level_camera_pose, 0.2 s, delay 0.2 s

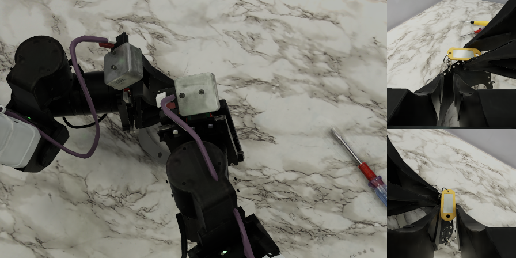R 21 631 290, -2 23 97, 97 -24 7, 20. L -8 657 321, 99 2 10, 10 -2 -99, 14. Camera 755, 0 92 38, 100 0 0
R505658323498523597597476507020 L498664330599502510510498401014

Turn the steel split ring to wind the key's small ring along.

R505658323499523597597475507000 L499664330598502519519497402013
